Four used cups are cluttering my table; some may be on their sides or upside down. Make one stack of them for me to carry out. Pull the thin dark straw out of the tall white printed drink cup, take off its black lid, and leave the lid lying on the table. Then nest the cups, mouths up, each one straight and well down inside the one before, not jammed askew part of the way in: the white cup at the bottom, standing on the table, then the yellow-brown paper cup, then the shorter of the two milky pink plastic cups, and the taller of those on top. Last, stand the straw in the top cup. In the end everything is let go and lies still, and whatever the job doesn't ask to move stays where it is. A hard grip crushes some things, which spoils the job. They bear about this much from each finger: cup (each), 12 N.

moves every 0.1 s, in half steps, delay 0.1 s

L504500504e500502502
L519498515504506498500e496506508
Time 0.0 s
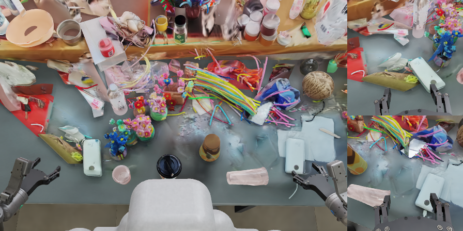C569 R608777309471558576594503535073e584739191 L390778315531556577593500463073e416752200

L540494530508512494500e493512516
L559488545510516491500e488516527
L579482556513522489500e484522537
L598474565515528489500e481524545
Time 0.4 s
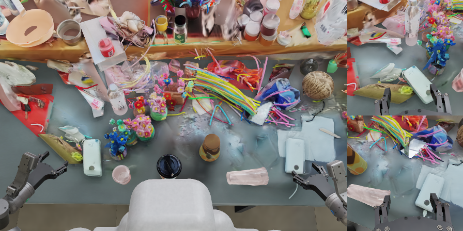C569 R608777309471558576594503535073e584739191 L399776321540551576589498455073e415754204

L612470568517532487500e477526555
L628460567519538487500e477526561
L640454562521540487500e476526569
L649444554521544487500e474522576
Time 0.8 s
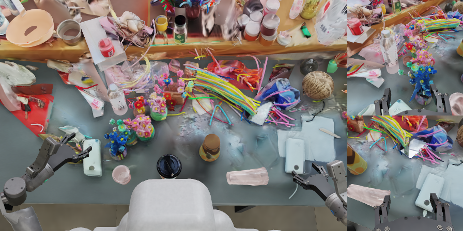C569 R608777309471558576594503535073e584739191 L423770334561537570576498435073e411759215

L655442541521546489500e471518582
L658440525522550491500e471512586
L657442509520550493500e471506590
L652444493518552497500e469498592
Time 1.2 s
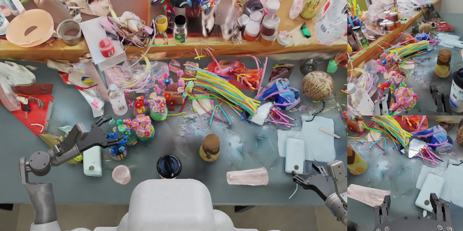C569 R608777309471558576594503535073e584739191 L455758341584522550550504413073e405762231

L643452478518552499500e469490592
L632462462516552501500e471484590
L617474451514550505500e471476586
L601486444513548509500e471468584
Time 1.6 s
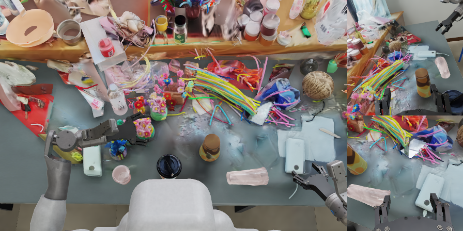C569 R608777309471558576594503535073e584739191 L483749336597517518516515402073e399760249

L585500439509544512500e470462578
L566512436507542514500e472456572
L549522439505538516500e474452566
L531530442505534516500e473448558
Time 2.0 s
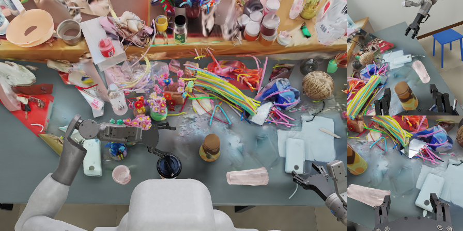C569 R608777309471558576594503535073e584739191 L500750323596525489484521404073e394752264

L517538447503530518500e475446550
L503542456499526520500e476446543
L492540462499522518500e478446537
L482542467499518518500e480448527
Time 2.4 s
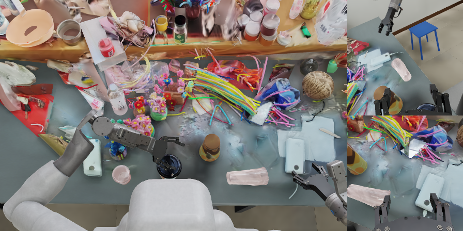C569 R608777309471558576594503535073e584739191 L503757312588536470462518409073e389742274

L474542473497514516500e481452521
L473536478497512514500e483456517
L471534484497508514500e485458513
L471528488497506512500e486464509
